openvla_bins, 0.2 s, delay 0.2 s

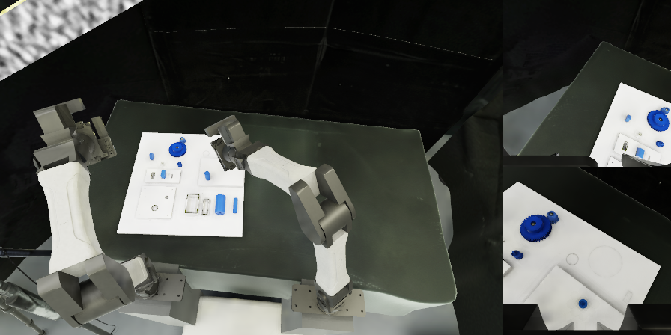R -78 -18 971, -41 -12 91, 82 -48 31, 25. L -411 -31 780, -32 -23 92, 91 -35 23, 72. Camera 899, 3 -51 -86

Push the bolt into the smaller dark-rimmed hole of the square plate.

128 128 128 128 128 128 88 128 128 128 128 128 128 255
